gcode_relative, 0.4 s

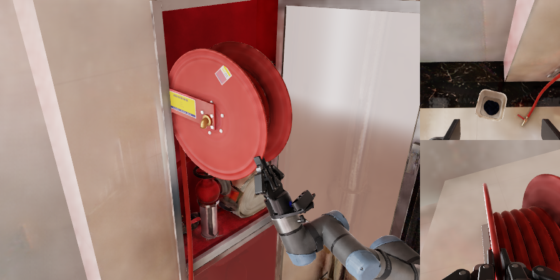R 318 -183 1564, 52 6 85, 23 -97 -8, 11. L 366 344 1039, 45 -1 -89, -2 -100 0, 87. Camera -286 477 2069, 70 -56 -44, -64 -77 -4

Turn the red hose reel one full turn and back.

T1 G91 G1 X1.7 Y-1.1 Z5.0 A0.0 B-0.2 C0.1 S25.4
